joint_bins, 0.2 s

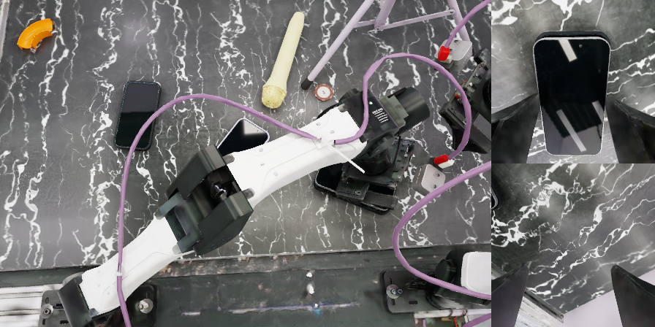R joints -15 86 70 -65 -19 -64, 269 -356 130, 21 26 -94, 78 -63 0, 89. L joints -64 147 134 -63 23 49, 200 -189 33, -25 -38 -89, -89 45 6, 72. Camera -5 35 798, 32 -1 -95, -5 -100 -1

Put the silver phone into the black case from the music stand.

128 128 128 128 128 128 254 128 128 128 128 128 128 87
